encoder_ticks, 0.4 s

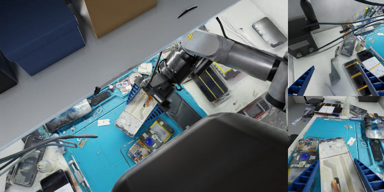R joints -31 -53 38 -81 62 -68 -7, 320 -99 37, -13 84 -53, 99 16 1, 80. L joints 29 25 54 -123 -86 -78 -37, 249 409 155, 76 -33 -56, -40 -91 -1, 101. Camera 138 0 793, 27 -18 -95, -56 -83 0
1693,1440,2480,1132,2749,1273,1970,80,2380,2334,2666,647,1075,1157,1624,101

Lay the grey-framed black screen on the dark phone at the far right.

1986,1264,2311,998,2610,1426,1946,67,2380,2334,2666,647,1075,1157,1624,101
